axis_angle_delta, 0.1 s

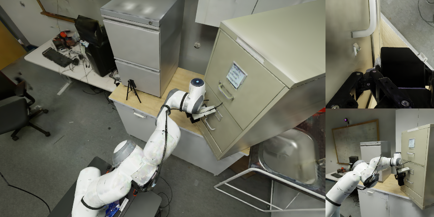R 708 -263 191, 10 -10 -99, -74 66 -14, 56. Camera 108 -350 1098, 49 28 -82, 50 -87 0

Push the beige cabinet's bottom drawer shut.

position: -0.3 0.2 0.0; rotation: -0.29 -0.41 -0.87 0.1; gripper: 1.6
